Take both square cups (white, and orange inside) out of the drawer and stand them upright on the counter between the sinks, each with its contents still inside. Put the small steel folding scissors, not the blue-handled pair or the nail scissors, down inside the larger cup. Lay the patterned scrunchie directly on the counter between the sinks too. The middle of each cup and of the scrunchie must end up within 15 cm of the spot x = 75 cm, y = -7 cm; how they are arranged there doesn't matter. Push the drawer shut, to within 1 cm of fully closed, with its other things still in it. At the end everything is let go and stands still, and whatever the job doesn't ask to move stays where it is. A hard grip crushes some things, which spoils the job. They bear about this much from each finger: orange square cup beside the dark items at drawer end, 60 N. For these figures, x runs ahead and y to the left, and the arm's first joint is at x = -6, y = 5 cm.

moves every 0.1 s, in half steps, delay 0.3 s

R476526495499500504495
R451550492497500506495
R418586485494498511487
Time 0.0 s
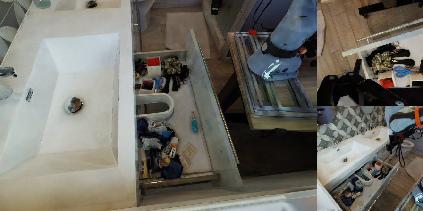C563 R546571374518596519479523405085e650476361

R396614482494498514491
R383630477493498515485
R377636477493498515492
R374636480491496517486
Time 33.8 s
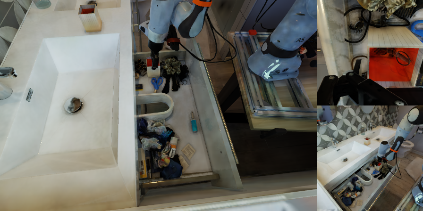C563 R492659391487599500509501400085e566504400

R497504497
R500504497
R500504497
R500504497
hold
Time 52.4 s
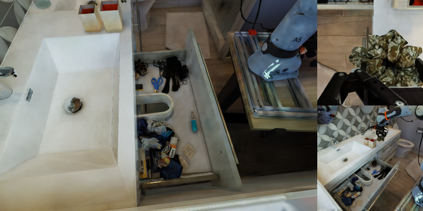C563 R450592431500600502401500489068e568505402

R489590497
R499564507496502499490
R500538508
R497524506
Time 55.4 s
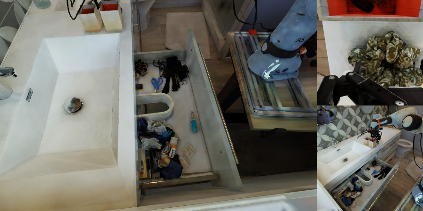C563 R441602427498600499401498489082e560514402

R691456509508464503481
R722480515508456500489
R743508494509444492480
R752530475509434489489
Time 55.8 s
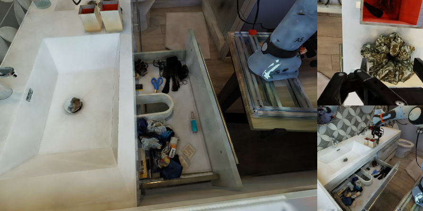C563 R452590428492600500403492476063e572500401

R745536453511426486480
R734530445513422487489
R726522442514420486479
R718518443517418486489
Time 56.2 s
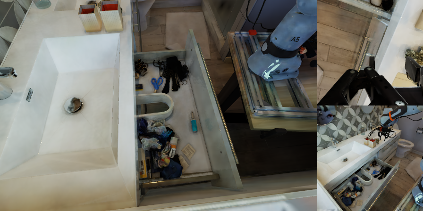C563 R481593427495600498417495445042e590484394

R711518442516418485479
R704520440513418485488
R687520443510426487482
R669520447509432492490
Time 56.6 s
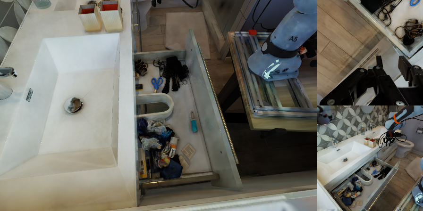C563 R504596418501600499442500418026e602476380

R660526452507438493487
R660534458509440494494
R663556464507446493493
R666576469504450493500
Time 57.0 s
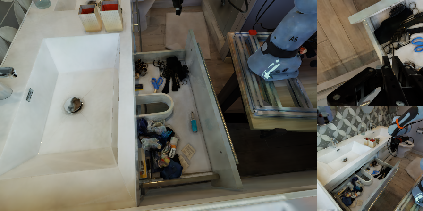C563 R527601409507600501476502403008e613472364

R652600478500462489500
R636618485495470486500
R595626480487484490500
R560632472480492494500
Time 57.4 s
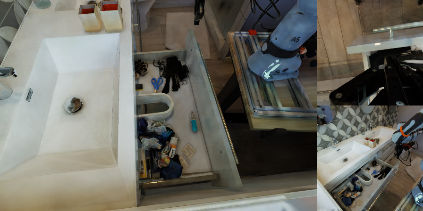C563 R548611403511599503501502400001e620472357

R543616484480500497500
R540602498482504496500
R524602496487500493500
R507608485492494491500
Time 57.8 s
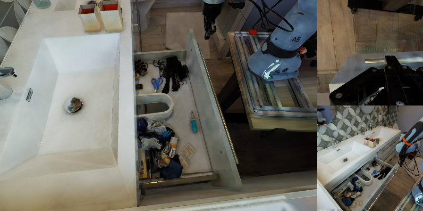C563 R559628399514599497506496400001e614472365

R487588493504492496500
R476568504516494499500
R466544505514496500500
R460524500510500502500
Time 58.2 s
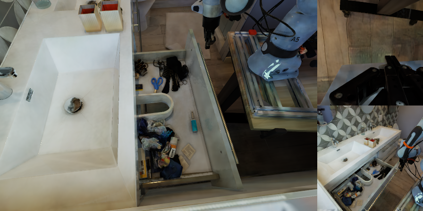C563 R562642400517598495509493401001e601476382

R439514492503500509500
R422512489500500514500
R387512487500500523500
R356514484498502530500
